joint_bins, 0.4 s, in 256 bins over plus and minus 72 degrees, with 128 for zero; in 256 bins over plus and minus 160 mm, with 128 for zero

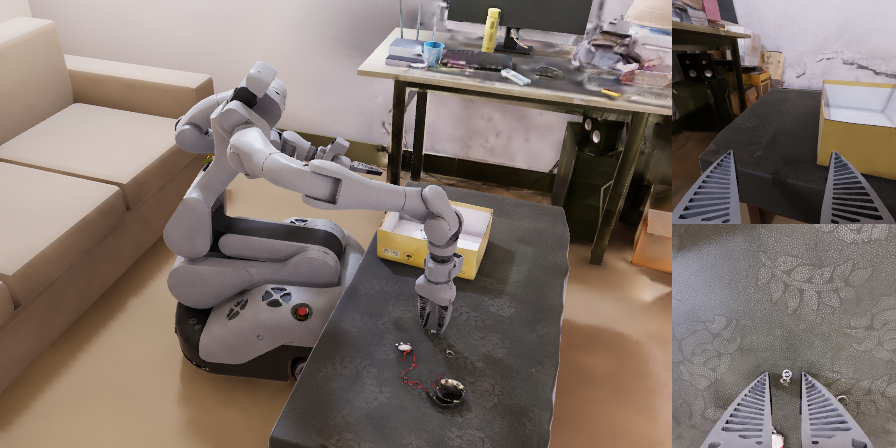R joints 59 -51 -127 -86 47 -56 52, 530 -354 23, 0 0 -100, 84 -54 0, 40. L joints 127 -18 -7 -164 5 17 -19, 331 264 100, 93 1 -38, 1 -100 0, 119. Base. Camera 438 -1635 1221, -11 82 -56, 99 13 0

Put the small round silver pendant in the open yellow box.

126 128 128 129 128 129 127 87 128 128 128 128 128 128 128 253 128 128 128
